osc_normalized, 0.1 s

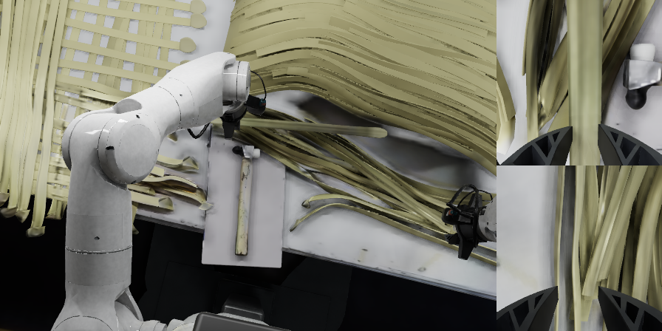R 341 -445 90, -2 12 -99, 99 -10 -3, 31. L 494 122 100, 1 -5 -100, -99 -12 0, 28. Camera 157 13 1246, 20 4 -98, 21 -98 0

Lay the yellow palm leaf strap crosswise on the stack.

[0.000, 0.000, 0.000, 0.000, 0.000, 0.000, 0.29, 0.000, 0.000, 0.000, 0.000, 0.000, 0.000, 1.00]
